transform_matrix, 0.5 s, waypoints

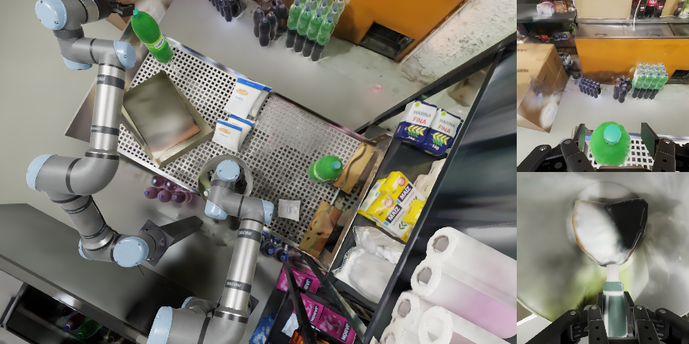R 400 134 153, -32 14 -94, -39 -92 0, 30. L 772 770 409, 69 15 -71, 21 -98 0, 74. Camera 493 -39 1333, 6 5 -100, 58 -81 -1
right matrix: 0.862 -0.392 -0.321 0.400 -0.368 -0.920 0.136 0.134 -0.349 0.001 -0.937 0.153; gripper: 0.030
left matrix: 0.697 0.207 0.687 0.772 0.146 -0.978 0.147 0.770 0.702 -0.003 -0.712 0.409; gripper: 0.074

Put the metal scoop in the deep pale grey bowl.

right matrix: 0.853 -0.392 -0.344 0.402 -0.363 -0.920 0.150 0.134 -0.375 -0.003 -0.927 0.139; gripper: 0.051
left matrix: 0.696 0.207 0.687 0.772 0.146 -0.978 0.147 0.770 0.703 -0.002 -0.711 0.409
